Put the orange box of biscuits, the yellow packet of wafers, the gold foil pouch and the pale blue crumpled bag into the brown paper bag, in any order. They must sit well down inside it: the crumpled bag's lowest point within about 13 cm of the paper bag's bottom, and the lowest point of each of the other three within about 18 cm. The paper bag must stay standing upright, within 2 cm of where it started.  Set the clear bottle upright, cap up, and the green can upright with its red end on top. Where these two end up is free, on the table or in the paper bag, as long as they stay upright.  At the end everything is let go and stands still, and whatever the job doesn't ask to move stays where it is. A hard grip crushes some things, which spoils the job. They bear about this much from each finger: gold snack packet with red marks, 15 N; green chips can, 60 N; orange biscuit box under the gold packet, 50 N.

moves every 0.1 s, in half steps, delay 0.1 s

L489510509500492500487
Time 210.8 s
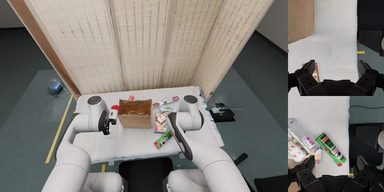C552 R556719342502600498504498400085e560633225 L433717341501600501502501400085e436632223

L480518516498484500487
L452546539496468500489
L434562558494454499500
L418576574494446501500
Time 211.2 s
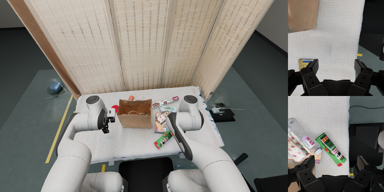C552 R556719342502600498504498400085e560633225 L427723345502600500520499402072e437629231

L418576574492442503500
L418574574492440503500
L414576574492440503500
L414576576493442505500
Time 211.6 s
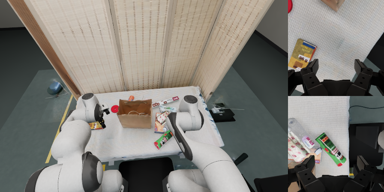C552 R556719342502600498504498400085e560633225 L408741362502600494564494424072e432626262

L416576574491442505500
L418576574491442507500
L414576574491440507500
L414578576493440507500
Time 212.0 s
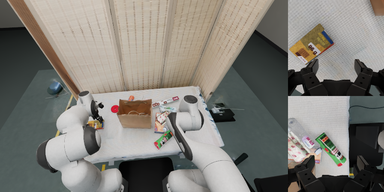C552 R556719342502600498504498400085e560633225 L393755375502599490589494454072e425631285

L416576574491442507500
L421572571491446507500
L427566567491450507500
L449546547495464506500
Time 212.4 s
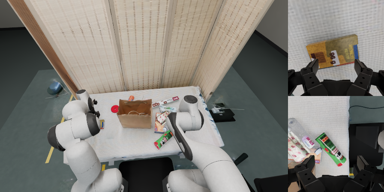C552 R556719342502600498504498400085e560633225 L376771389501599485600498495072e416644306

L469528529498478504500
L491508511498490502500
L498500504
hold
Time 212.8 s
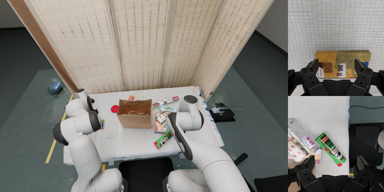C552 R556719342502600498504498400085e560633225 L370776395501599484600500509072e413651314

hold
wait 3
L488502497500496500500
L479502494
L482500496
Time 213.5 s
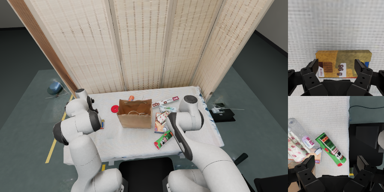C552 R556719342502600498504498400085e560633225 L369776394501599483599501511072e413652314

L496500502
L504500504
hold
hold
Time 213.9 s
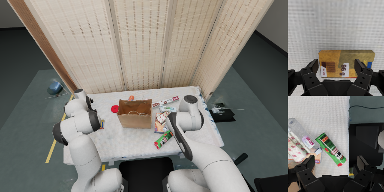C552 R556719342502600498504498400085e560633225 L367776394501599483599501511072e413652314

hold
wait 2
L499518514
L497534528
L495562530
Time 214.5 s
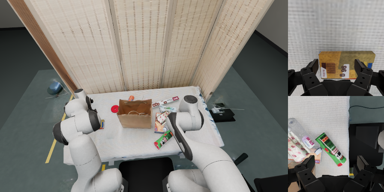C552 R556719342502600498504498400085e560633225 L367778395501599483599500511072e412654315

L496576522
L497562506
L500542498
L502512480
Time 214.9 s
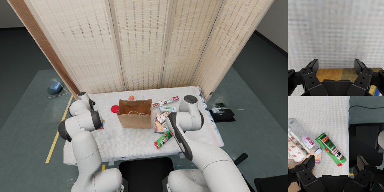C552 R556719342502600498504498400085e560633225 L367792398502599483599500511072e410662321

L504502462
L505498448
L507498446
L507498446
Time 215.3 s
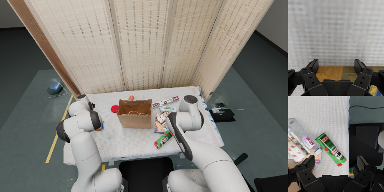C552 R556719342502600498504498400085e560633225 L368793391502599483599500511072e411659319

L507500446
L505498446
L505498446
L505498446
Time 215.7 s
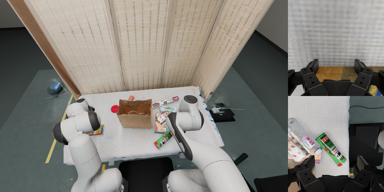C552 R556719342502600498504498400085e560633225 L369793381502599483599500511072e412653315

L505498446
L507498446
L507498446
L507498446
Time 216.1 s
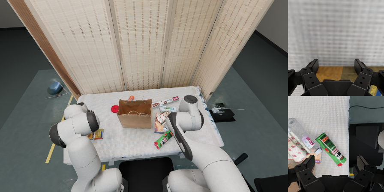C552 R556719342502600498504498400085e560633225 L370793370502599483599500511072e412648310

L505498446
L505498446
L505498446
L505496446
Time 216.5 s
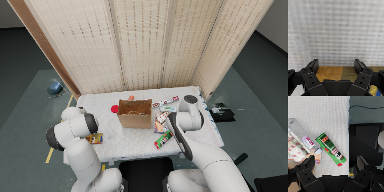C552 R556719342502600498504498400085e560633225 L372793360502599483599500511072e413644306

L507498446
L507498446
L507498446
L503498448500494500500
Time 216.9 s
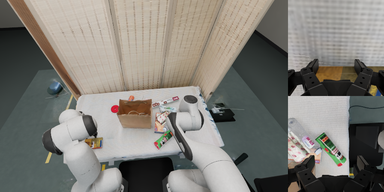C552 R556719342502600498504498400085e560633225 L373793349502599483599500511072e414641301

L501498450502490500500
L495498451502476500500
L495498449502462502500
L495498447500456500500
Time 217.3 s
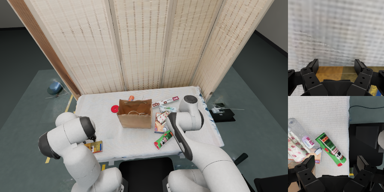C552 R556719342502600498504498400085e560633225 L372793339504599484597500525072e414638297

L499498450500458500500
L505498448500458500500
L507498448500458502500
L513498449502458500500
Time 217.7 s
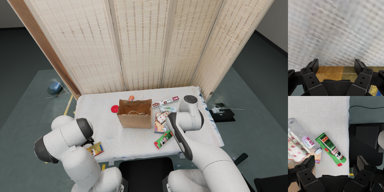C552 R556719342502600498504498400085e560633225 L372793329509599485584500554072e413636293

L515498451502458500500
L516498459502464500500
L515498467500470502500
L510498485500484500500
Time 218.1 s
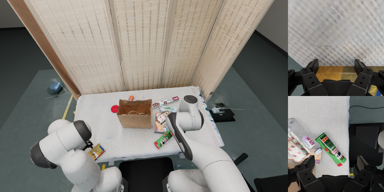C552 R556719342502600498504498400085e560633225 L374793320513599489565500576072e414634289

L505498494
hold
hold
hold
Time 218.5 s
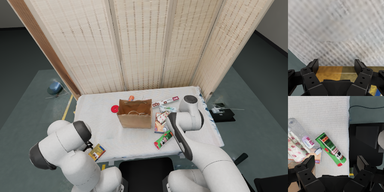C552 R556719342502600498504498400085e560633225 L375792319513599490562500579072e414633288

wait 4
L485490511500500500484
L468480523500500502484
L457466528505500494487
L457460524509500487500
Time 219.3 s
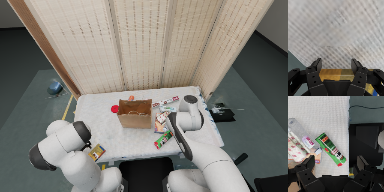C552 R556719342502600498504498400085e560633225 L371790322513599491562499579057e414633286

L463442504530496463500
L469428491548494444500
L474418475565492432500
L473422469567492432500
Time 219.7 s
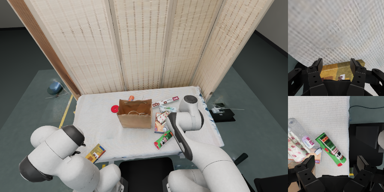C552 R556719342502600498504498400085e560633225 L365776322541590516553463576056e408632279

L488450457569492436500
L498472441570490443500
L520514420562486464500
L535540409552484481500
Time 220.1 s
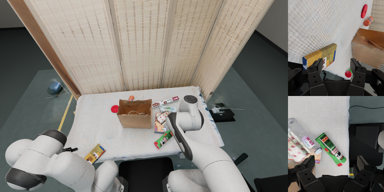C552 R556719342502600498504498400085e560633225 L363766311568547556521414546056e391640276

L551570411534482501500
L559582413527482509500
L545568436515486512500
L530544461509492507500
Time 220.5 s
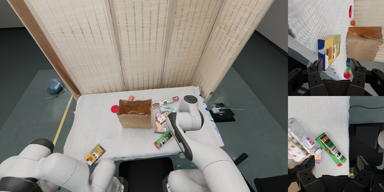C552 R556719342502600498504498400085e560633225 L373779293560530574517405525056e376650270

L505518486
L502504498
hold
hold
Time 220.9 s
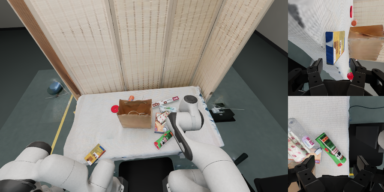C552 R556719342502600498504498400085e560633225 L376783289557530576519405523056e371656269

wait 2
L502510504507500493500
L503520510513498487500
L508540521522498482500
L511546527526498480500
L519530534519500488500
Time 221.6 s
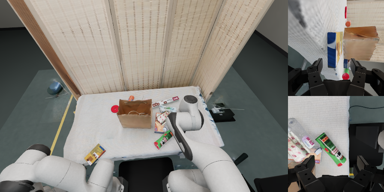C552 R556719342502600498504498400085e560633225 L378787292559516579510401513056e366663268

L519514534506500497500
L521498532
L521498530
L513506515500500500460
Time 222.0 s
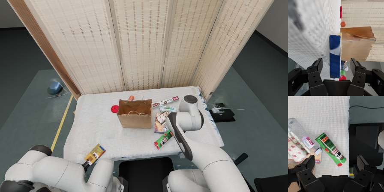C552 R556719342502600498504498400085e560633225 L382790299559509580506400507056e362669270

L504504502500498500460
L498502496500498500460
L498502498500500500460
L500500500502500500466
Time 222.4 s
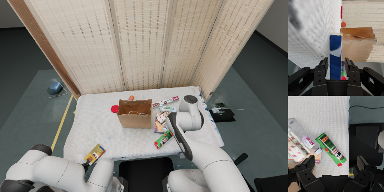C552 R556719342502600498504498400085e560633225 L383790300559510580506400507029e362669270

L500502500502500500475
L502502498500500498481
L500502498500500500483
L498500500500502500483
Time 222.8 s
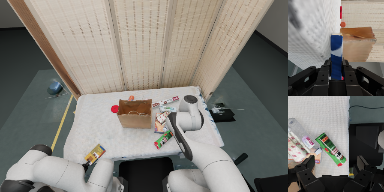C552 R556719342502600498504498400085e560633225 L383790300559509581506400507017e362670270

L500500500500500500484
hold
hold
hold
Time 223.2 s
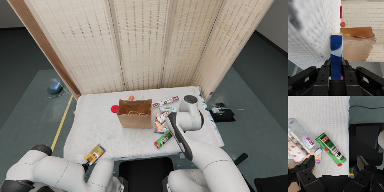C552 R556719342502600498504498400085e560633225 L383790300559509580506400507016e362670270

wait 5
L500484500
L500468500
L500454500
L500452500
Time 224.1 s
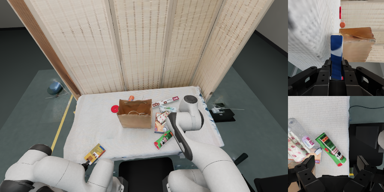C552 R556719342502600498504498400085e560633225 L382787300558509581506400507016e364667270

L502472498
L502490498
hold
hold
